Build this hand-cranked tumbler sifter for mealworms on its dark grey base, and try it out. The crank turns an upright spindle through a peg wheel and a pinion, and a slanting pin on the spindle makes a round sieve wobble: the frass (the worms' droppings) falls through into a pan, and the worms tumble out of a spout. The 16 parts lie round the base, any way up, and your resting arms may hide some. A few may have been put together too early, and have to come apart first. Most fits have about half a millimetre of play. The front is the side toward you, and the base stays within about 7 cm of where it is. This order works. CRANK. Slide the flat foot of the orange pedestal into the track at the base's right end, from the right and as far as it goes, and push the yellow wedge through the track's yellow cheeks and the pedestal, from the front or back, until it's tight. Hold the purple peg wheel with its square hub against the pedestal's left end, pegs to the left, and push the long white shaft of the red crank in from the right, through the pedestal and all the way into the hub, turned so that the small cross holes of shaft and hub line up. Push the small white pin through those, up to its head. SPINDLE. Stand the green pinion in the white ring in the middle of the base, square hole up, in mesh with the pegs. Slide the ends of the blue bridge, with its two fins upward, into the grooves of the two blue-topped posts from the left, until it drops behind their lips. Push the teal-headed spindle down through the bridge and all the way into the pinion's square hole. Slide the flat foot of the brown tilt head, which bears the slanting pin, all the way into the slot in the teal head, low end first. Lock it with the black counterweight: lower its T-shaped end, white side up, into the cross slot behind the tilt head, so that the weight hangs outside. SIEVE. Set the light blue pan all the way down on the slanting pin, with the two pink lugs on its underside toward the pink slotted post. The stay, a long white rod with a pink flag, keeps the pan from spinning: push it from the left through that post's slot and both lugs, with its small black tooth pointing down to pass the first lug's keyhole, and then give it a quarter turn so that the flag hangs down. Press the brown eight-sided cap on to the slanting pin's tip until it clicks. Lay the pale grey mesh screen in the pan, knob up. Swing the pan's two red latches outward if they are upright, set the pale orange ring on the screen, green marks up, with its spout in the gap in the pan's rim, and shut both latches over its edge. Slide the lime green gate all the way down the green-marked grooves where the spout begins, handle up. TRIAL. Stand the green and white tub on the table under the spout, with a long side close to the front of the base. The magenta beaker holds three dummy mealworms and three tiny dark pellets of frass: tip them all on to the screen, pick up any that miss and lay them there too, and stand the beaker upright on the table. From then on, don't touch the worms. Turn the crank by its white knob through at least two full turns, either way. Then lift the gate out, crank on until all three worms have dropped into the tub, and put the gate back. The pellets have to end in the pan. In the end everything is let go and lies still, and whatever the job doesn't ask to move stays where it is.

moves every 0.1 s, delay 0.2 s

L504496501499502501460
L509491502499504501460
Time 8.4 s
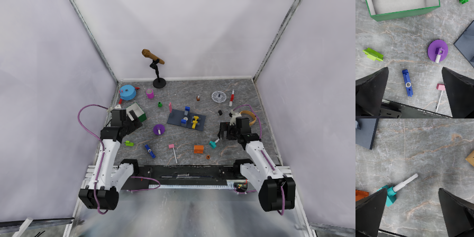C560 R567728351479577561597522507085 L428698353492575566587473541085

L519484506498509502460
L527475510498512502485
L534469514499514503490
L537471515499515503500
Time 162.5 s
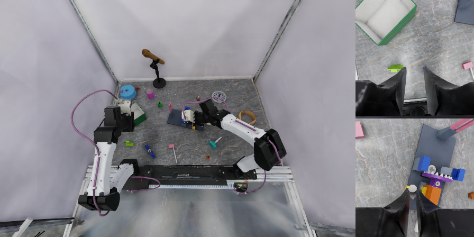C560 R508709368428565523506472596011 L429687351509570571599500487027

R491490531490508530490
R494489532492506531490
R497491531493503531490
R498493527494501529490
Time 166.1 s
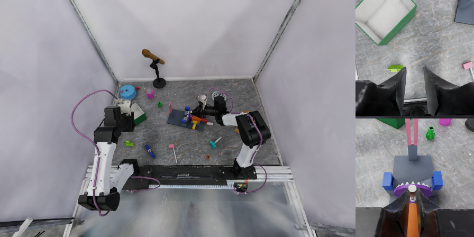C560 R511715390406520529530503595011 L429687351509570571599500487027

hold
hold
hold
R500501500
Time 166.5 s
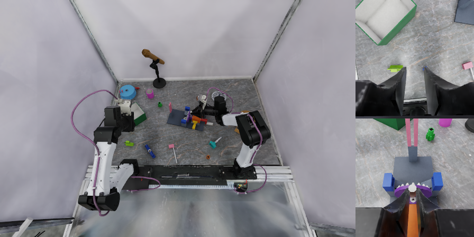C560 R511715390406519529530503595011 L429687351509570571599500487027

R499502499
R499503499500499500490
R498503499
R498502500
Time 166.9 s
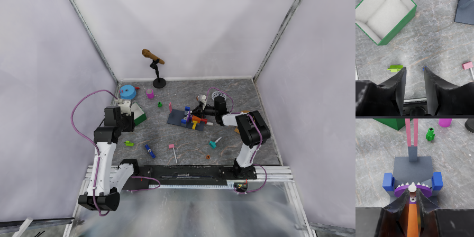C560 R511715389406519529530503595011 L429687351509570571599500487027

hold
R498499500
R499498500
R499498500
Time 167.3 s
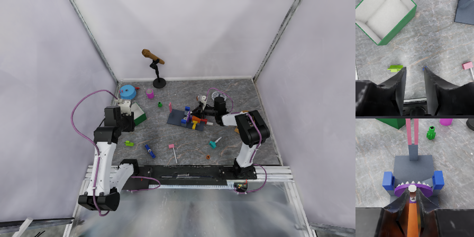C560 R511716389406519528529504596011 L429687351509570571599500487027

R499498500
R499500500
R499502500
R499503500
R499505500
R499504499
R499503499
R499502499
R500502499
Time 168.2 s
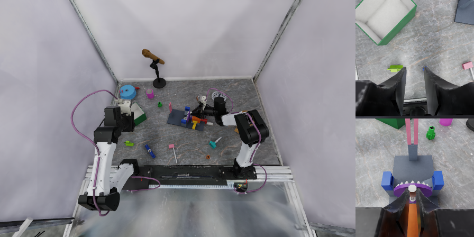C560 R511717390406519528529503596011 L429687351509570571599500487027

R500502499
R500502499
R499502499
R500502499
R500502499
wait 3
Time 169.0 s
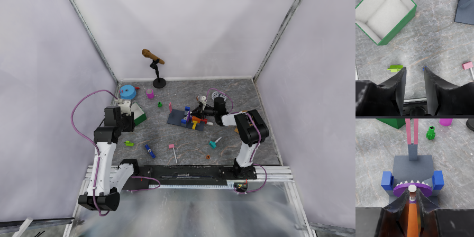C560 R511717390406519528529503596011 L429687350509570571599500487027

R501504500
R501508500
R500508500
R500511499
R500512499
R501511500
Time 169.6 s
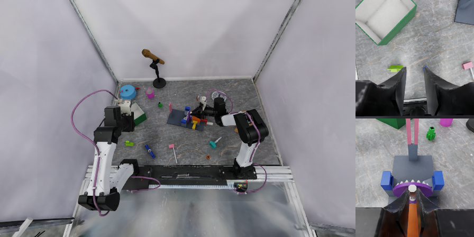C560 R511718390406518528529502596011 L429687350509570571599500487027

R501510500
R501511500
R500512500
R500512500
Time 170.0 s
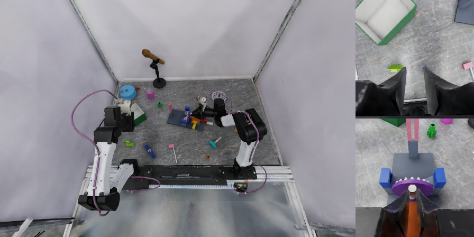C560 R511720390406518528529502596011 L429687350509570571599500487027

R500512500
R501510500
R501510500
R501510501
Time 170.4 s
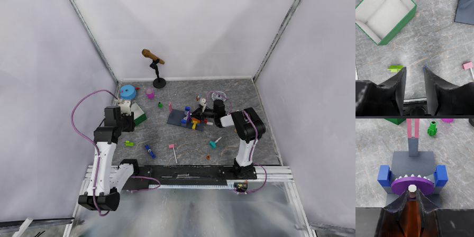C560 R510722390405517527528502596011 L429687350509570571599500487027

R501510501498502498490
R501510501498502498490
R501510501498502498490
R501510501498502497490
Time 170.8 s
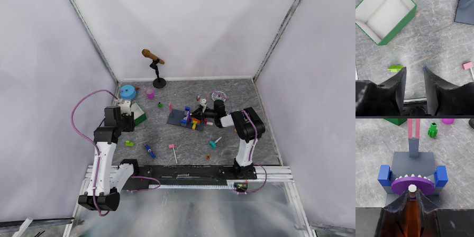C560 R510722389405516527527501596011 L429687350509570571599500487027

R501510501497502497490
R501510501497502497490
R502513498495501498490
R503516494493501498490
R504522491490501497490
R505528489488502496490
R506534487485502495490
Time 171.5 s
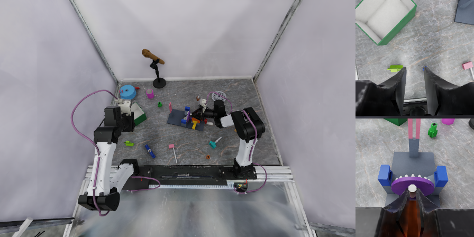C560 R510722389405516527527500596011 L429687350509570571599500487027

R507540484482503494490
R507539484482502494490
R507538485482503494490
R503517493490501497490
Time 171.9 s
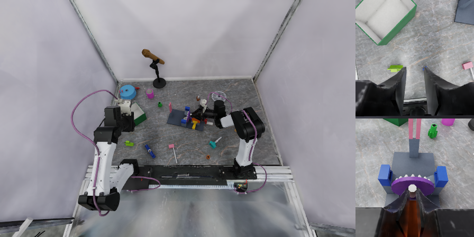C560 R511722389405515527527499596011 L429687350509570571599500487027

R499497501498499500490
R498490504500499501490
R497484505502499501490
R498488505
R499491504500500500490
R499494503
R500497503499501500490
R501500502498501499490
R501501502
R501501502
R501501502
R501501502
R501501502
R501501502
hold
R500497501500500500490
R499492500502498501490
R499493500502498501490
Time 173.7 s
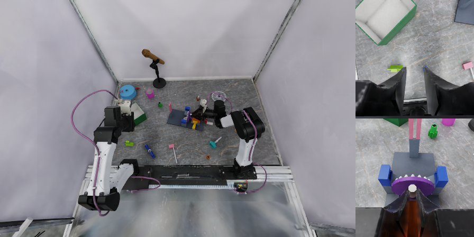C560 R510722389405515526527499596011 L429687350509570571599500487027

R499493501
R499496500
R500499499500500500490
R500501499
R500501499499500500514
R501501500499500500513
R501501500499500500512
R500497501
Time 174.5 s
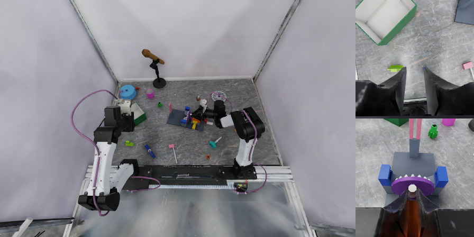C560 R511723389405516526527500596017 L429687350509570571599500487027

R499493502503500502500
R499493501503500502500
R499493501503500502500
R499493501503500501500
R499494501503500501500
R499495501
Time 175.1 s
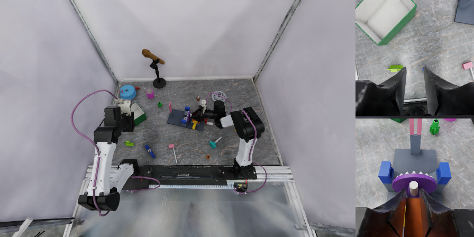C560 R511724389405517526527502596023 L429687350509570571599500487027

R500495501
R500496500
R500498500
hold
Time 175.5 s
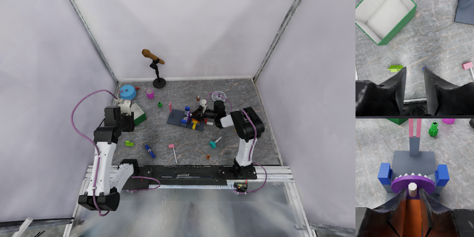C560 R511723389405516526527500596023 L429687350509570571599500487027

hold
R505496498 L501502509500499500519
R510493497501499501500 L503504518499498500519
R517490495500500501500 L506509531499497500514
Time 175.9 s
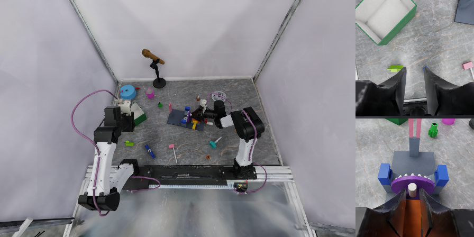C560 R511723389405516526527500596023 L429687351509570571599500487029

R522486494500501500500 L511511541500497499500
R517487494 L509507534502497499500
R516487493499502499500 L510503537504496498500
R516490493497503498500 L511497539507495498500
